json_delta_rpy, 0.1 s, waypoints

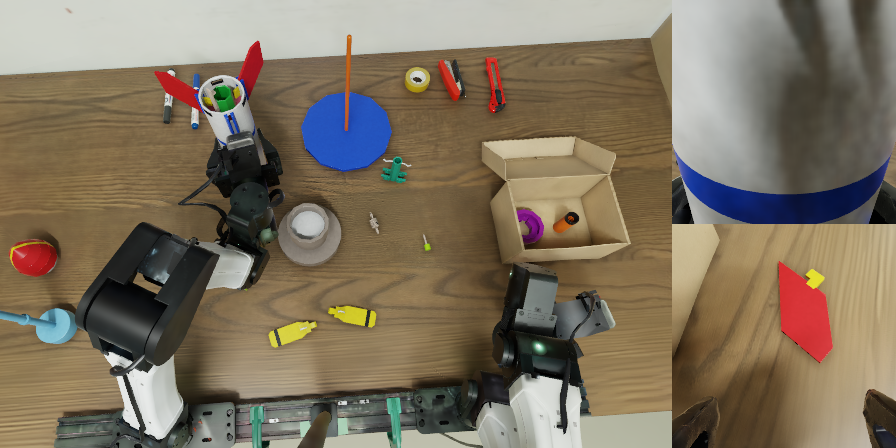R 130 -389 90, 20 -66 -73, -97 -24 -5, 68. L 474 125 147, 98 20 -3, 20 -98 -1, 69. Camera 54 -25 835, 34 -2 -94, -7 -100 0

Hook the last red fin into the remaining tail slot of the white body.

{"right": {"position": {"x": -5.6, "y": -11.8, "z": -17.9}, "rotation": {"roll": -0.8, "pitch": 3.9, "yaw": 2.6}}, "left": {"position": {"x": -0.3, "y": 0.2, "z": -0.1}, "rotation": {"roll": 0.3, "pitch": 0.4, "yaw": -0.1}, "grip": 0.29}}
